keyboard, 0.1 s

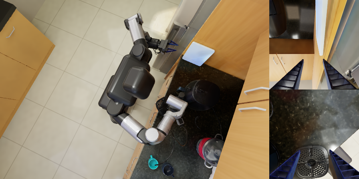R 294 1227 20, 14 94 -32, -92 0 -40, 75. L 344 1180 578, 91 -24 -34, 37 8 93, 49. Camera 1353, 0 98 19, 100 0 0

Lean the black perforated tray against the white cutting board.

R> a1 f2 w1
